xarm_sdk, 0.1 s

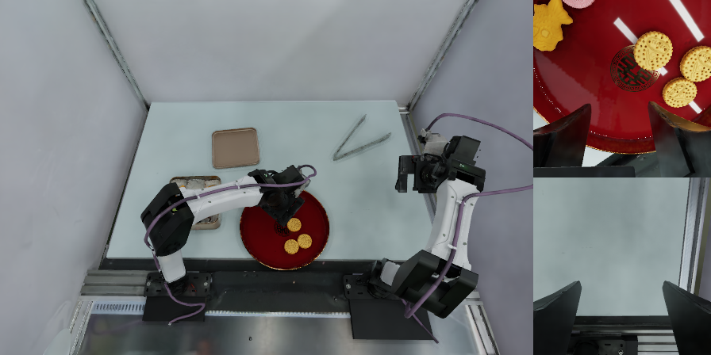R 254 -399 201, 56 0 -83, 1 -100 0, 85. L 206 -3 84, 23 -23 -95, -68 -73 2, 60. Camera -169 6 959, 51 3 -86, 2 -100 -2
right.set_servo_cartesian([254.0, -399.2, 201.2, -179.9, -34.4, 0.3])
right.set_gripper_position(850)
left.set_servo_cartesian([206.1, -3.4, 84.3, 179.0, -18.8, -42.4])
left.set_gripper_position(604)

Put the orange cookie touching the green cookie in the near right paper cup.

right.set_servo_cartesian([253.8, -398.9, 201.0, -179.8, -34.3, 0.3])
left.set_servo_cartesian([204.3, -44.2, 82.1, 180.0, -20.0, -44.6])
left.set_gripper_position(606)
